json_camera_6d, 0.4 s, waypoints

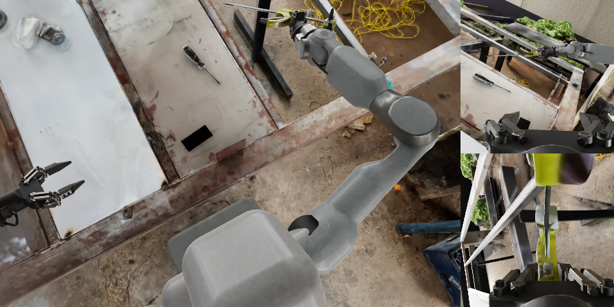R 219 -501 1144, -14 -65 75, 3 75 66, 28. L -383 46 775, 76 -45 47, 65 51 -57, 88. Camera 1103, 0 -28 -96
{"right": {"position": [0.219, -0.501, 1.144], "rotation": [0.990, -0.114, 0.086, 0.029, 0.750, 0.660], "gripper": 0.028}, "left": {"position": [-0.383, 0.046, 0.775], "rotation": [-0.021, -0.734, -0.678, 0.650, 0.505, -0.567], "gripper": 0.088}}

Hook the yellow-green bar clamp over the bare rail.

{"right": {"position": [0.258, -0.454, 1.235], "rotation": [0.976, -0.180, -0.120, 0.216, 0.838, 0.501], "gripper": 0.000}, "left": {"position": [-0.383, 0.046, 0.775], "rotation": [-0.021, -0.734, -0.679, 0.651, 0.505, -0.567], "gripper": 0.089}}
